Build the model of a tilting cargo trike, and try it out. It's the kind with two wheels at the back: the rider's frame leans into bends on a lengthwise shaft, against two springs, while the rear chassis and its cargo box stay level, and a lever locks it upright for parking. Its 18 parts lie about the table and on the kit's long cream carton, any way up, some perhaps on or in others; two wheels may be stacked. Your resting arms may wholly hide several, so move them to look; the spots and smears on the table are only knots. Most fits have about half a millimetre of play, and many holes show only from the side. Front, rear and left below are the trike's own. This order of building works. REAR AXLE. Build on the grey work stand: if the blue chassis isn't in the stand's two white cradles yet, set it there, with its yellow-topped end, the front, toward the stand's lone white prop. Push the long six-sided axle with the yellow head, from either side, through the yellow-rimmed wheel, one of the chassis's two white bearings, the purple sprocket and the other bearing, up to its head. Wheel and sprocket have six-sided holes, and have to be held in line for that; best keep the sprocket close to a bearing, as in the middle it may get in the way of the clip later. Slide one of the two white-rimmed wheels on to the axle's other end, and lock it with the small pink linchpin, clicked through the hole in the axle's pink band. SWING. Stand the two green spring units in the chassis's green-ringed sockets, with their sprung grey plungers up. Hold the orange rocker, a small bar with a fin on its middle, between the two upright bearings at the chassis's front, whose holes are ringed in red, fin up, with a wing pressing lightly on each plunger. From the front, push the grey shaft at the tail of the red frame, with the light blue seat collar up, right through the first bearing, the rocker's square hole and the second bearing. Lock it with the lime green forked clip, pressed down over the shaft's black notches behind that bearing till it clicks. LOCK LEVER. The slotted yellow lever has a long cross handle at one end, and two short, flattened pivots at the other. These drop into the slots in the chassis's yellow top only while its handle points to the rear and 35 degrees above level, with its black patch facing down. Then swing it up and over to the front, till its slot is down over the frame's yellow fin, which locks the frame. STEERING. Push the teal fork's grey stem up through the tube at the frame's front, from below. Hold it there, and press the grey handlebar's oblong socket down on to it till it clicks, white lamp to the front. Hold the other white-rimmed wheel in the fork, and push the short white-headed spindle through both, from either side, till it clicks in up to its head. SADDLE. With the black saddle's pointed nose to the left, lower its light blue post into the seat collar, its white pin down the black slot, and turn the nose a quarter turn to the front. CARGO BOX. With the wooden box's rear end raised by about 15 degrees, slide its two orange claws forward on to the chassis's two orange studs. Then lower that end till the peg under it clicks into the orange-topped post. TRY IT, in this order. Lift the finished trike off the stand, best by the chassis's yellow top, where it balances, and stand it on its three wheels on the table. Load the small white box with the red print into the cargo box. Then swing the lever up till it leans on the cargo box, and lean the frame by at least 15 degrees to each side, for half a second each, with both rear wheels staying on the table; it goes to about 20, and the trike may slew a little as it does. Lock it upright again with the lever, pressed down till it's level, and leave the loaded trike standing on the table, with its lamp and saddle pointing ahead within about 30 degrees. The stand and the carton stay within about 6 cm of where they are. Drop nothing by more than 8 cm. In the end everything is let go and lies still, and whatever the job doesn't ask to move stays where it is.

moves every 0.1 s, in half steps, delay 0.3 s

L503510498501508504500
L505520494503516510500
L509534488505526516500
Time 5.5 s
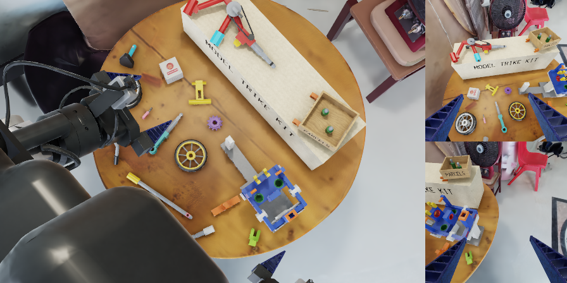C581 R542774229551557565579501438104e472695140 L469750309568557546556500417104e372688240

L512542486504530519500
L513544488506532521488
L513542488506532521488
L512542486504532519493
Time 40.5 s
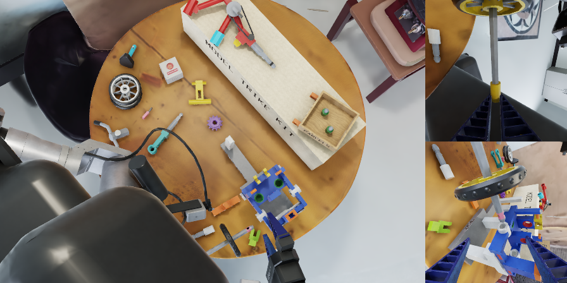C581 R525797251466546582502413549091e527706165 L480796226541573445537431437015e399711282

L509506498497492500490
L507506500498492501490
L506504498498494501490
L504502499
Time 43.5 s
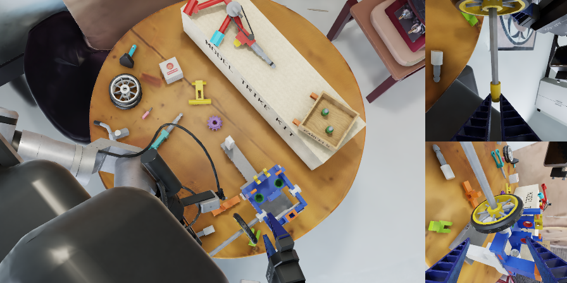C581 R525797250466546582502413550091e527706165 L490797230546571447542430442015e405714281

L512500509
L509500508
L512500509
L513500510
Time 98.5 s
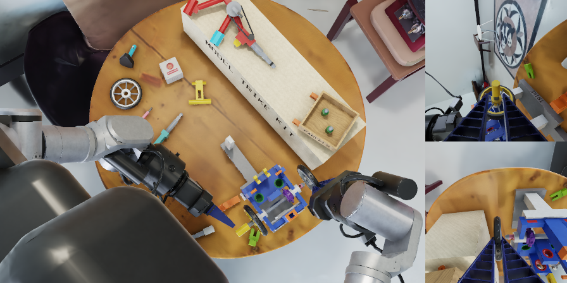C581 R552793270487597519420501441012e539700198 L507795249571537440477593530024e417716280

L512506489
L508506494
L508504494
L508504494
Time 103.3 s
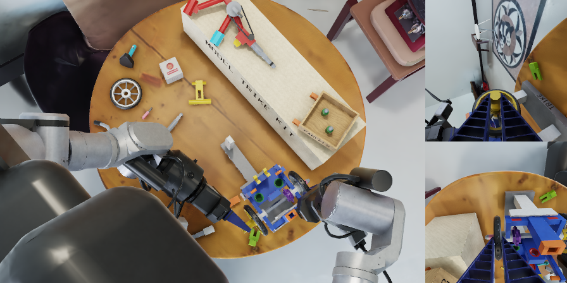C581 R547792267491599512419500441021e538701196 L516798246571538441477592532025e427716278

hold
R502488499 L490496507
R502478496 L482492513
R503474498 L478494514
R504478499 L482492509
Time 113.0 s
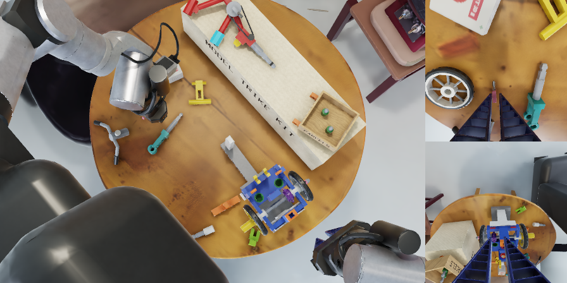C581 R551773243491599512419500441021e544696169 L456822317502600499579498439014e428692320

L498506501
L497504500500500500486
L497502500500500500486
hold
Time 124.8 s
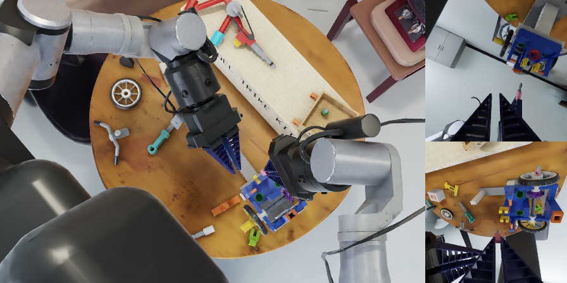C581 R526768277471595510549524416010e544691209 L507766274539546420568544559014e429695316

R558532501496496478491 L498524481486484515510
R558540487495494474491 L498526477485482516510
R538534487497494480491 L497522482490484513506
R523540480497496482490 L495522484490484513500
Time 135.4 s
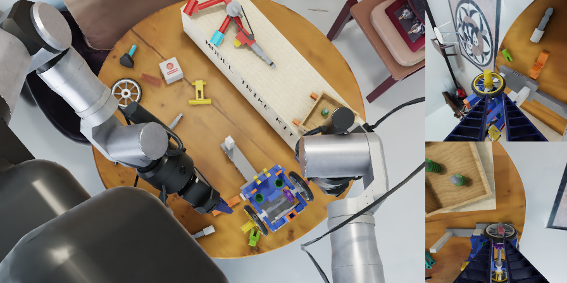C581 R549780278509599508565500424019e543690213 L502789261558570458457570557025e423694318

R513476530510488490500 L470478543
R513470540513484488500 L461478562
R508482524507490492500 L478484534
R508484521507490492500 L477486532
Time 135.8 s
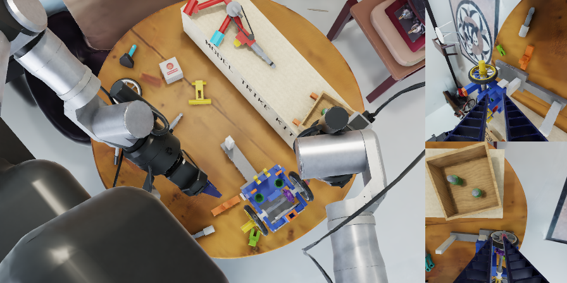C581 R551776282513598515570501429019e544689213 L497786268558569458457570557025e416690321

R512478529510488490500 L470478543
R514472535513486490500 L461478562
R510482523508490494500 L476486535
R509494518507492492500 L476486535
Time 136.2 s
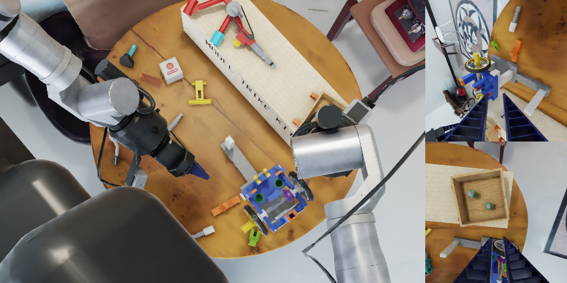C581 R553771289519595524576501436019e545688213 L490781278558569458457570557025e407683323

R511500524508490491500 L468480544
R509502526508488491500 L465480556
R506504515505492494500 L476488538
R501504504 L480490533
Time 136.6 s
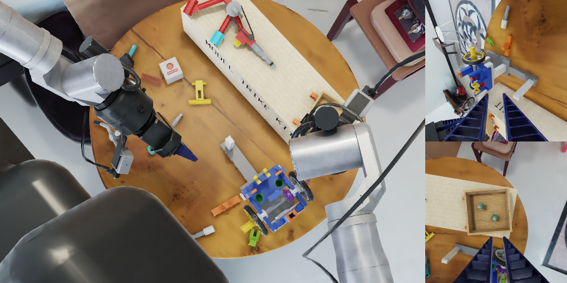C581 R555769295522592531581501441019e546687212 L484777287558569457458571557025e400678324

L480488530
L481492532
L485492524
L486494521
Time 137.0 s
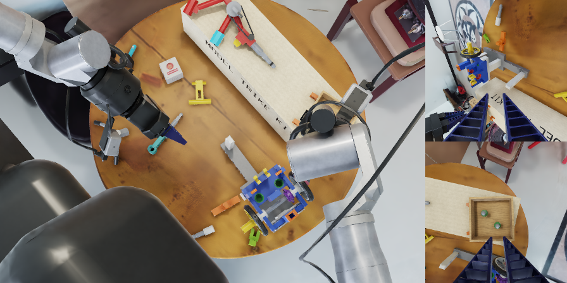C581 R556769297523591534583500444019e546687213 L479775294558569458458571557025e395674324

L489496518
L491498514
L494498512
L493498510
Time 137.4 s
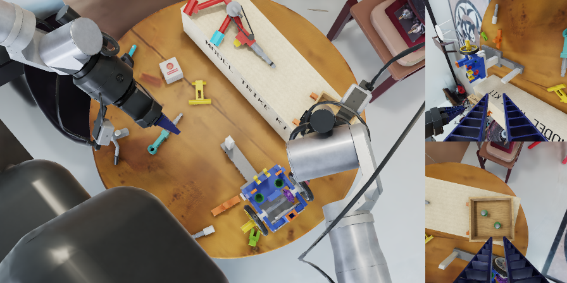C581 R556769296523591534583500444019e546687213 L477773298558569458458571557025e393672324

L493496510
L491496512
L494498509
L498500507
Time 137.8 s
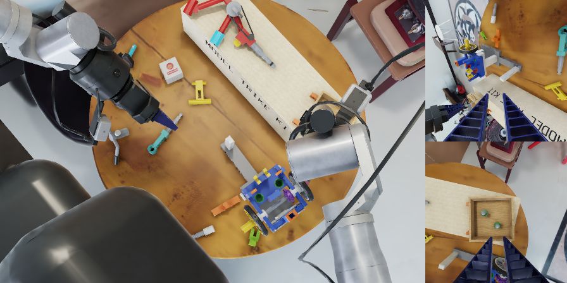C581 R556769296523591534583500444019e546687213 L476772299558569458458571557025e392671324

L498500504
hold
hold
R504514505498502501500
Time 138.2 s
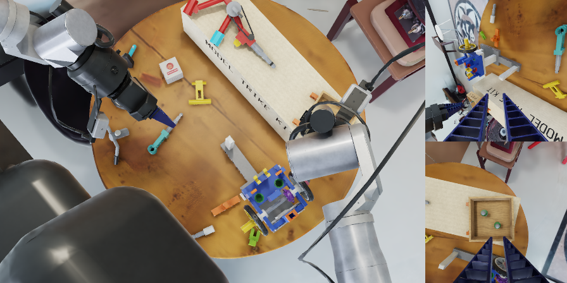C581 R556769296523591534583500444019e545688213 L475772300558569458457571557025e392671324

R507528510500504503500
R510528510
R508522507498504501500
R505516506
R502508506
R505508504
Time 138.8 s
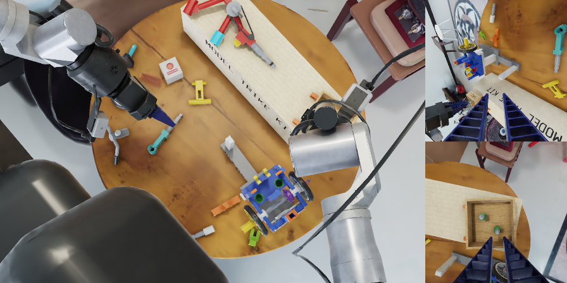C581 R557774298523591533582500443019e543688215 L475772301558569458457570557025e392671324

R504508505
R502508503
R501508504
R501504504
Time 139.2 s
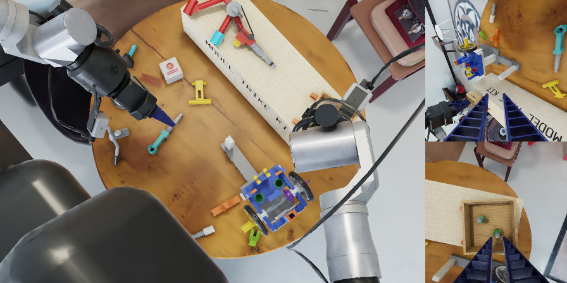C581 R558777299523592533582500442019e541689217 L475772301558569458457570557025e392671324

R502504503
R501504504
R500502503500502500480
R500498503500502500480
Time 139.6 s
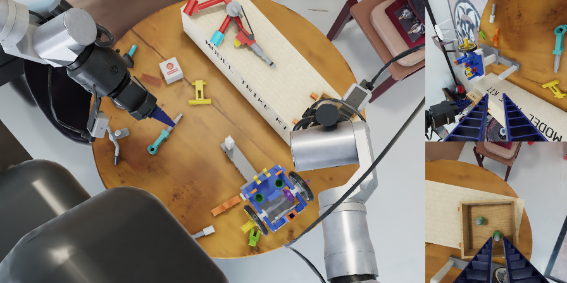C581 R558779299523592533582500442019e540689218 L475772301558569458457570557025e392671324

R501498502500500500492
R503498500500500500492
R501498502500500500492
hold
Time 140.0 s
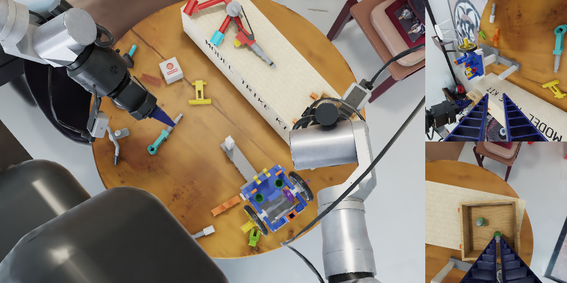C581 R558779300523592533581500442008e539689219 L475772301558569458457570557025e392671324

hold
hold
hold
R500472500 L513502498506506495500
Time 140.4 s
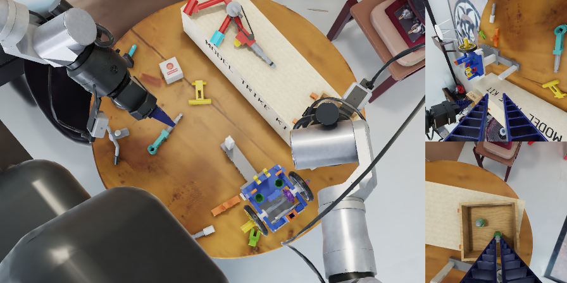C581 R558779300523592533581500442008e541689218 L475772301558569458457570557025e392671324

R500446500 L525504494511512492500
R483440488503490500492 L537504490514516489500
R463452468503482500492 L540506490519518488500
R461468462501482502492 L534506489516514491500
R456486461503478500492 L533506488513514490500
R449500453502474499493 L535504486514516489500
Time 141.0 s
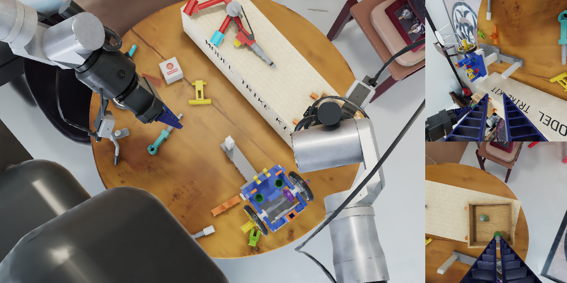C581 R556769296521592534584500446008e545687213 L481773300559570459469566568025e395673324

R449508449500476500492 L536504491516514491500
R450508450500476500492 L536506491516514491500
R450512447502474499492 L536506488514516489500
R448514451503474500492 L534506489516516491500
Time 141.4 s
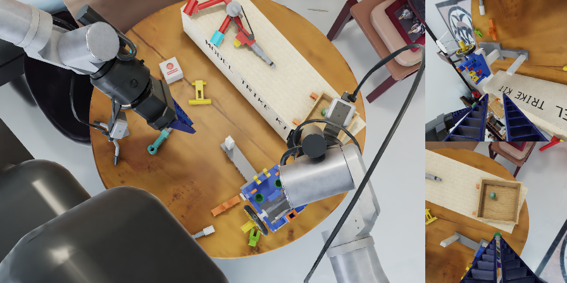C581 R546767287516591538592501461008e549688201 L487774298559570461480560578025e399676325

R453530455501478502492 L536506491516516491500
R459544459500480500492 L539504488516516488500
R463548460500482500492 L534504489516514491500
R478556477500490500492 L532506489516514491500
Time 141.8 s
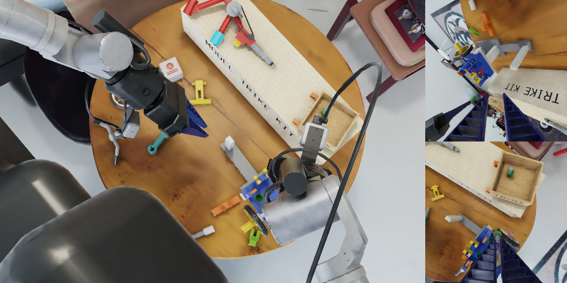C581 R537771278509591541597501477008e550690192 L494776296560570462494551586025e404679325

R493568490 L534504489516516491500
R499574496 L534506489516516491500
R501544494 L544504489519518488500
R499516496 L549508485522522486500
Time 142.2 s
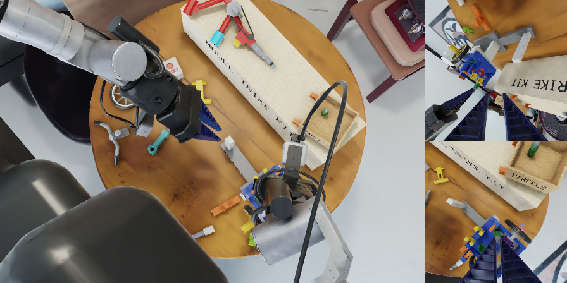C581 R533782273506590542599501485008e548694188 L501777294561571464506541591025e409682325

L552506486524524485500
L550508487524522485500
L553508487524522485500
L552508486522522486500
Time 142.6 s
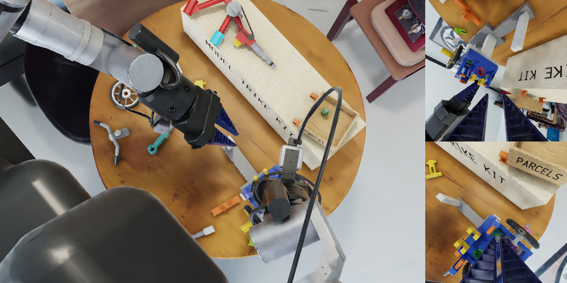C581 R533788273506591542599501485008e545696189 L510778292562570465524525594025e417685324

L549506488520520487500
L542504489517518490500
L534504492514514489500
L519502496508508494500e507514490
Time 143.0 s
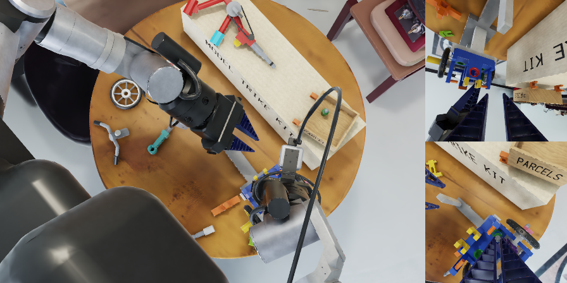C581 R533788273506591542599501485008e545696189 L519780290564569467538509592025e423688323

L514502495505506496500
L518502494506506495500
L518502491506506495500
L515502494506506495500
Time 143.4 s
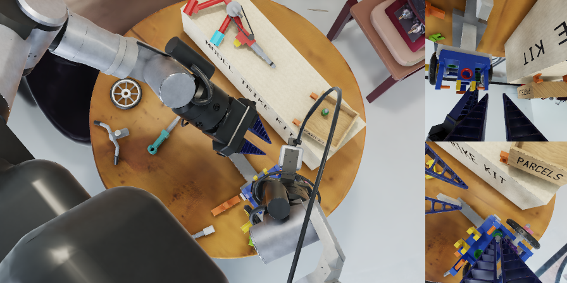C581 R532788273506591542599501485008e545696189 L525780289565569467547498588025e427691320

L514500495505506496500
L512500496505504496500
L512500496505504496500
L512500493505506496500
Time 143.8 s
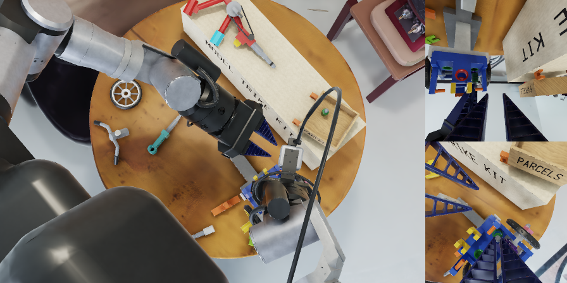C581 R532788273506591542599501485008e545696189 L527781288566568468550493586025e428693319

L509500496
L505498496
L502500496
L502500496
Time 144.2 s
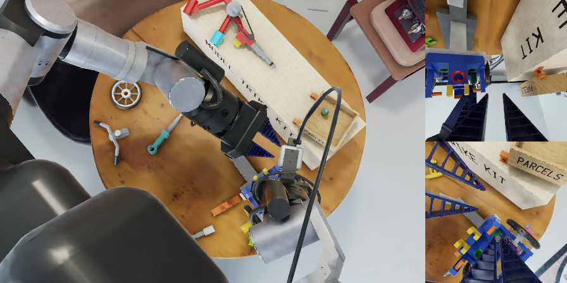C581 R532788273506591542599501485008e545696189 L529781288566568468553489584025e430694318

L502498496
L502498496
L502498496
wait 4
R500508497497500500493
R500514497493500500493
R500510497494500499493
R503506500
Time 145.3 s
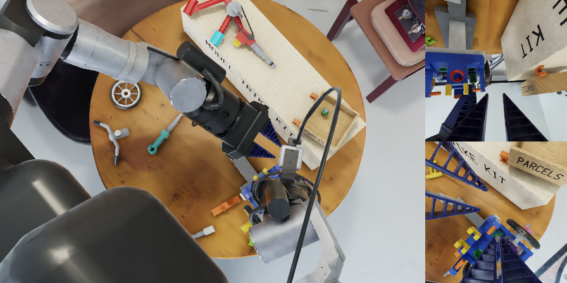C581 R532788273506591541599500485008e545697189 L530781287566568468553488584025e430694318

R502508499
R502510499
R502510499
R500512500
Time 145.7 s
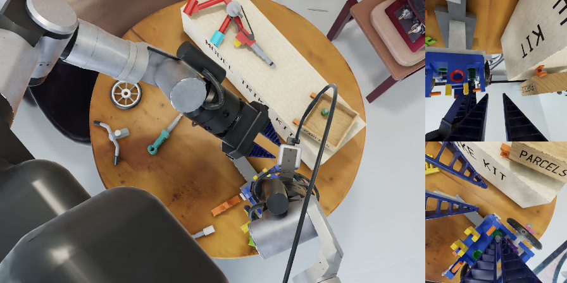C581 R532790272506592539599500485008e544697191 L530781287566568468553488584025e430694318

R500512500
R502506499
hold
hold
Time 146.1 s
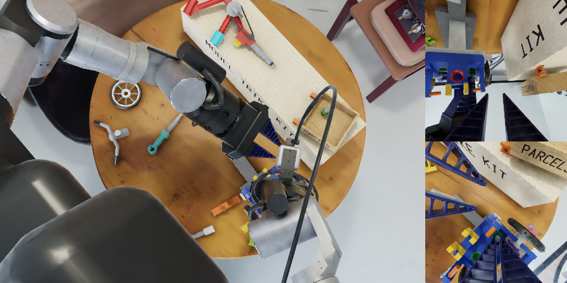C581 R532793272506592539599500485008e544698191 L530781287566568468553488584025e430694318

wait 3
R500500500500500500514
R500500500500500500510
R500500500500500500507
hold
hold
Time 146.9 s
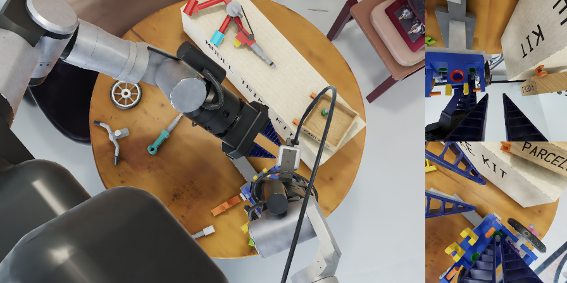C581 R532793272506592539599500485014e543698191 L530781287566568468553488584025e430694318

hold
R499486496
R498474491
R495452484
R493434478
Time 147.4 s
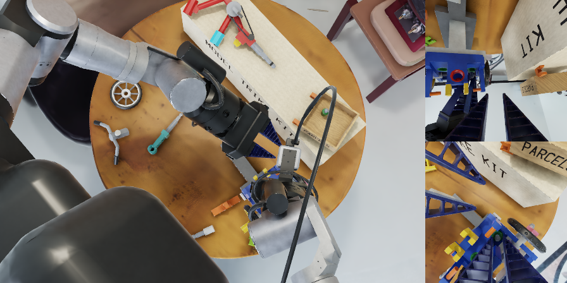C581 R533792272506592539599499485017e544697190 L530781287566568468553488584025e430694318

R493456488
R494484502
R498498501
R498500501
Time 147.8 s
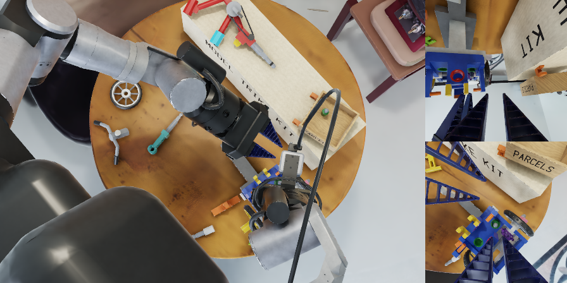C581 R532782268506592539599499485017e547695186 L530781287566568468553488584025e430694318

hold
R510492520504504499500
R523484538509506498500
R535476554513508498500
R540474560515510496500
R533478550512508496500
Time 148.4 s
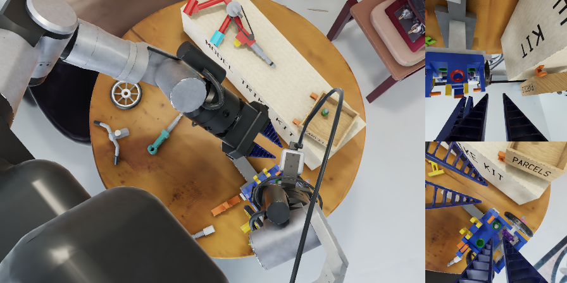C581 R533782270507591540599500484017e547695187 L530781287566568468553488584025e430694318

R532478549510508497500
R537476555513508498500
R536478551513506498500
R535480546512508496500
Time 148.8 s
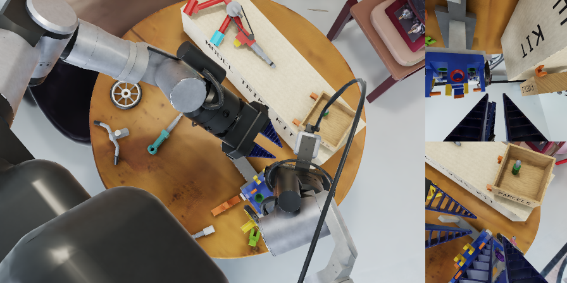C581 R540777282512587548597500477017e547694190 L530781287566568468553488584025e430694318

R535480549512508496500
R531480547510506497500
R522488529506504498500
R516492525506504498500
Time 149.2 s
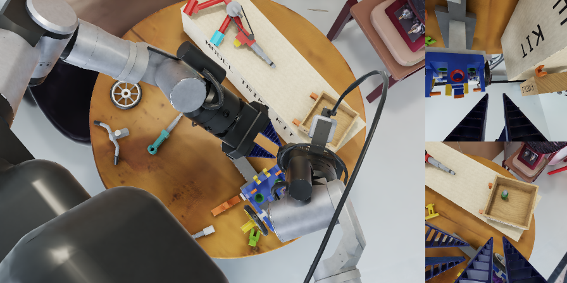C581 R546773291516582555596500473017e547694193 L530781287566568468553488584025e430694318

R516498525506504498500
R515498524
R512498519503502500500
R510498517
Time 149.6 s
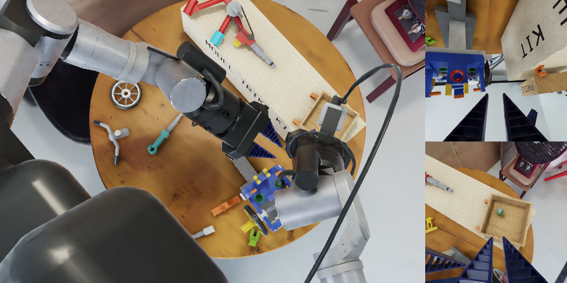C581 R550771297518579558595500470017e546695196 L530781287566568468553488584025e430694318

R508498514502502499500
R507498512
R506498511503502498500
R508498511
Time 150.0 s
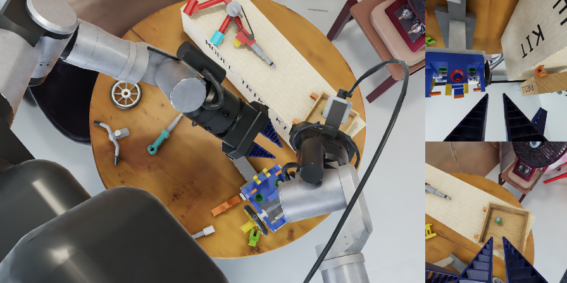C581 R553771301519578559595501468017e545695199 L530781287566568468553488584025e430694318

R506500511
R505500506
R502498503
hold
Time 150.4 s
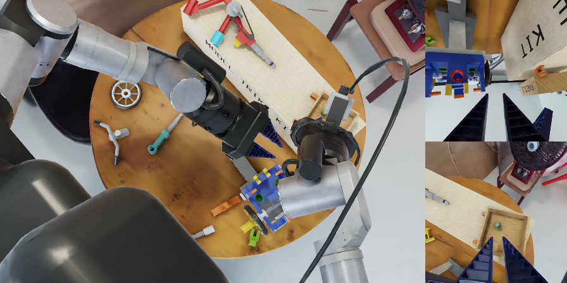C581 R554771303521577560594500467017e544695200 L530781287566568468553488584025e430694318

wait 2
R504512512504498499500
R507524520506496498500
R508528514503498498500
R506524511503498498500
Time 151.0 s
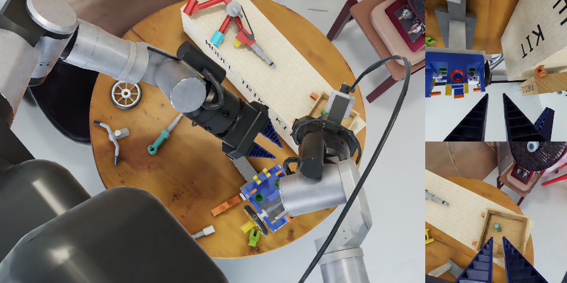C581 R554771305520576562595501468017e544695201 L530781287566568468553488584025e430694318

R504518509
R502516503
R502512503
R502508506
